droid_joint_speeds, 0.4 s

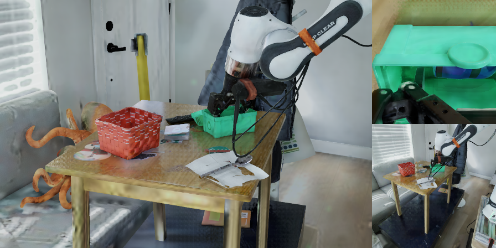R joints -5 -1 -2 -129 -22 141 57, 574 -106 32, 23 -25 -94, 74 68 0, 77. Camera 300 1217 486, 27 -90 -33, -96 -29 0

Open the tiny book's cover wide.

[0.05, -0.26, 0.06, 0.08, 0.05, -0.35, -0.07, 0.13]
